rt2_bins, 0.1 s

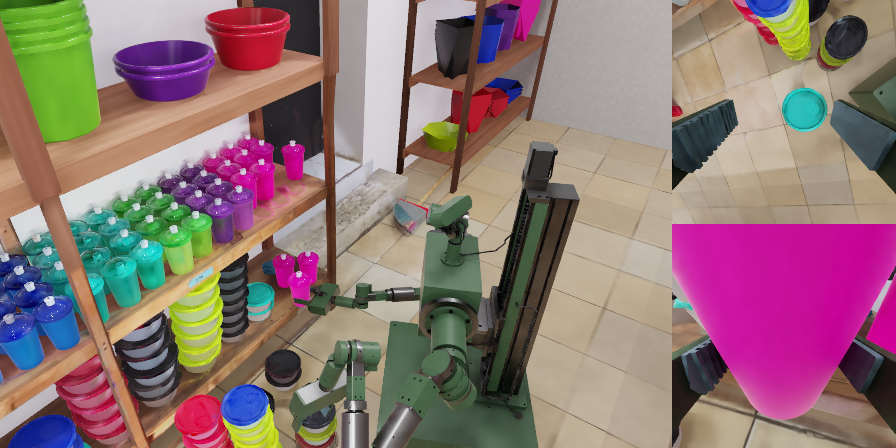R 647 -334 55, 96 -22 -15, -23 -97 0, 76. L 416 469 385, 28 -2 -96, -66 -73 -18, 86. Base. Head -33 28. Camera 212 1239 1535, 15 -81 -56, -98 -18 0

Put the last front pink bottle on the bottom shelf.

0 137 126 128 128 127 128 153 128 128 128 128 128 128 0 128 128 128 128 128
